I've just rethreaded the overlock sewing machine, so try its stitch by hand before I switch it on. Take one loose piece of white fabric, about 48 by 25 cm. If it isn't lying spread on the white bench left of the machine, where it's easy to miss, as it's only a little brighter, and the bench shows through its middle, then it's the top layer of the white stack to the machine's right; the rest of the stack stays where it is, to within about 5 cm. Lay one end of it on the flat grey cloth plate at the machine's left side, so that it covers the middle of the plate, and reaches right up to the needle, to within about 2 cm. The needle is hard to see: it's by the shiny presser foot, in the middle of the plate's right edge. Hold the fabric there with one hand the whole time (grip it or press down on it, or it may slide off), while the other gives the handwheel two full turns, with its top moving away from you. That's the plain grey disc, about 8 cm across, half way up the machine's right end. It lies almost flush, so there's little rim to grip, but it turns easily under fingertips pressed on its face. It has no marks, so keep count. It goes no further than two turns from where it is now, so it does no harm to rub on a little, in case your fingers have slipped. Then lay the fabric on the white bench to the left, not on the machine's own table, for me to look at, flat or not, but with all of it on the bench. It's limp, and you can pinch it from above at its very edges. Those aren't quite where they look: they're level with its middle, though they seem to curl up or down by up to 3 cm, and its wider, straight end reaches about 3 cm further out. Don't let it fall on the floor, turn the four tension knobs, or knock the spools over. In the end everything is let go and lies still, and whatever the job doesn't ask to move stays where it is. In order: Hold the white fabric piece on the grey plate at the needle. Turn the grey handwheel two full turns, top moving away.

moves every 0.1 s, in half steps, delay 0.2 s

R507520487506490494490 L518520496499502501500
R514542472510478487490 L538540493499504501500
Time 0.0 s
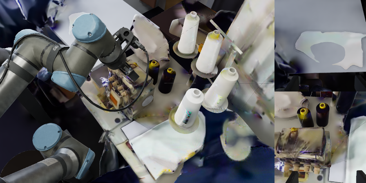C558 R500656365534589529567498426088 L379650500536587533566502425087

R525574449520462477472 L568570486497508503493
R531590438525454472481 L582586483497508503493
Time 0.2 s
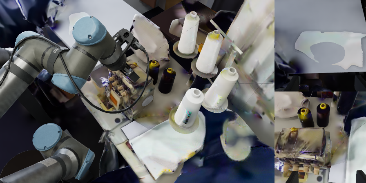C558 R501658364535588532569498428083 L381652500536587533565502424087

R535600431528450469464 L595598479496510504489
R534600432527450467479 L593596480497510506495
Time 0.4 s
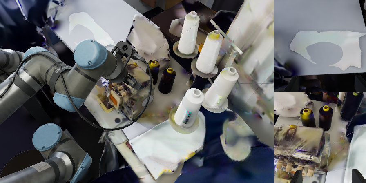C558 R503665359537583542578497437069 L387658499536588531563502423084

R535604445525450469464 L593596480497510506492
R535604456525448469479 L592596479496510504495
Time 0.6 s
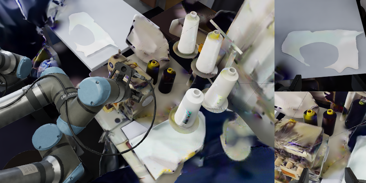C558 R507674353537575555587494450051 L396667497536589529561502421078

R537614486523456475473 L592598479496510504491
R538622507520462477488 L593596480497510503495
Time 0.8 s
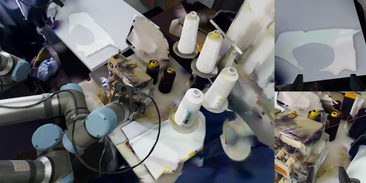C558 R510684348534566567593488465033 L405676495535590527558502419074

R538628535517468480483 L593598480499510504491
R538624547516468482491 L592596479496510504500
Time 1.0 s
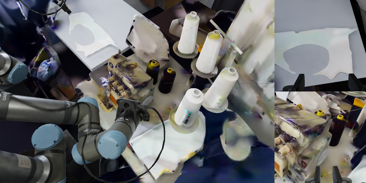C558 R513694347529558576596482477018 L413685493535590525555502417069

R540614557513474484487 L592598479496510504492
R542602557511480489495 L593596480496510504500
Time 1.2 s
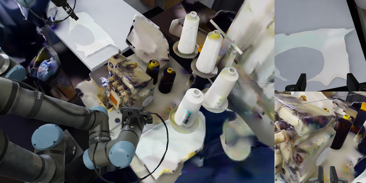C558 R517706350524552582596477486009 L422694491534591523553502415065

R542576551506490494495 L593596480499510504492
R540558542 L593596480497510506495
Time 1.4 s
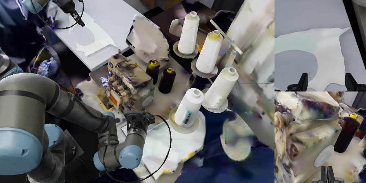C558 R521716355520547586596473493002 L431703489534592520550501413061

R531536531 L593596480497510503491
R523528523 L595594482496510504495
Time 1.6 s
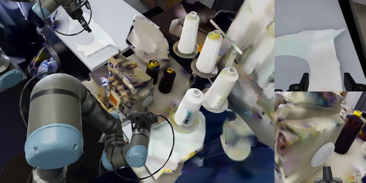C558 R525723360518545587596471495000 L439712487533593519547501412057

R511512511 L582584483497508503493
R506506506 L574574486499508504500
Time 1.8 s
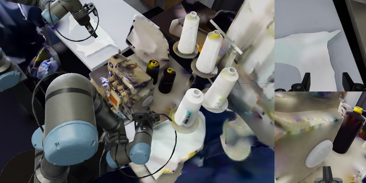C558 R527726362518546587596471495000 L448721485532593517544501410052

L552552490
L541538493499504501500
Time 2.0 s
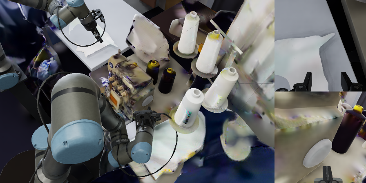C558 R528727363518546587596471495000 L455729484532594515542500409049

L517518497
L508508500
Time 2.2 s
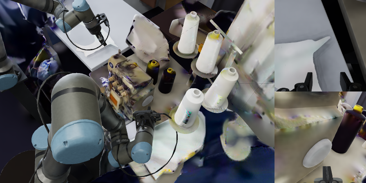C558 R528727363518546587596471495000 L460734483531594514540500408047

hold
hold
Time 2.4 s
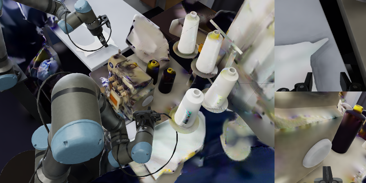C558 R528727363518546587596471495000 L461735482531594513540500408047

L501522501
L501544501
L500568500
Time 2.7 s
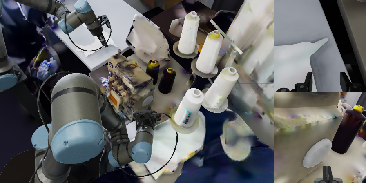C558 R528728363518546587596471495000 L462736483531594513540500408047

L499574501
L499564501
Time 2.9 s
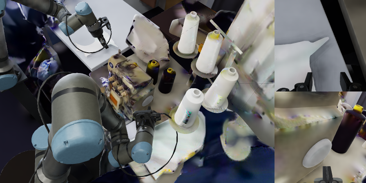C558 R528728363518546587596471495000 L462740483531594513540500408047

L499546501
L499526499
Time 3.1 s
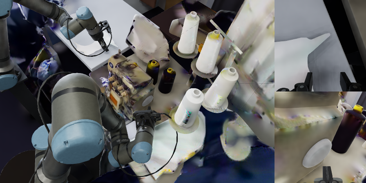C558 R528728363518546587596471495000 L462747483531594513540500408047

L499518499
L499510499500500500460
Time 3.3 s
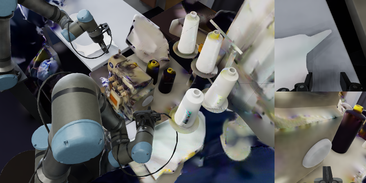C558 R528728363518546587596471495000 L462750483531594513540500408047

L500506500500500500460
L500502500500500500460
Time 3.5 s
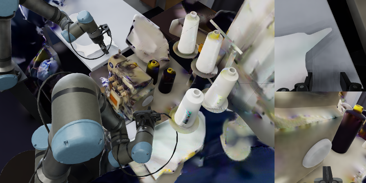C558 R528728363518546587596471495000 L462752483531594513540500408047

L500502500500500500469
L500502500500500500485
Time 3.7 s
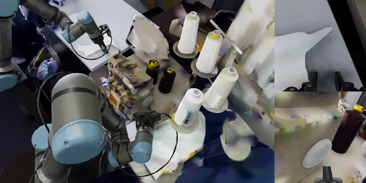C558 R528728363518546587596471495000 L462752483531594513540500408022

L500502500500500500491
L500500500500500500491
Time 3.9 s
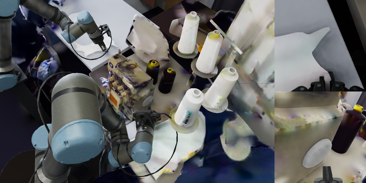C558 R528728363518546587596471495000 L462752483531594513540500408008

L500500500500500500491
hold
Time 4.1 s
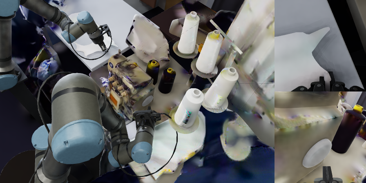C558 R528728363518546587596471495000 L462752483531594513540500408008

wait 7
L497480492
L494460483500504500491
L489424466500508500491
L486404455500510500491
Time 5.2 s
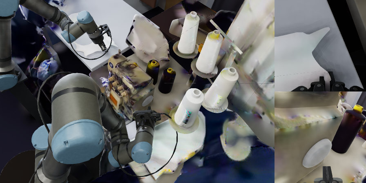C558 R528728363518546587596471495000 L461751482531594513539500408008

L480402432500514500491
L477416418500518500491
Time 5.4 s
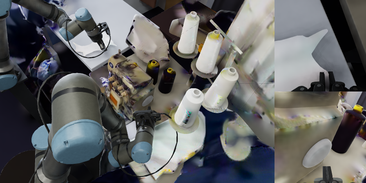C558 R528728363518546587596471495000 L460744479531594512537500407008

L472440401500524500491
L469452395501528499491
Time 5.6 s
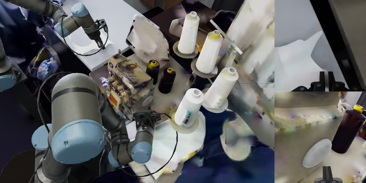C558 R528728363518546587596471495000 L458735473532594511533500405009

R499510507 L466466390500528500491
R497520514 L466468390500528500491
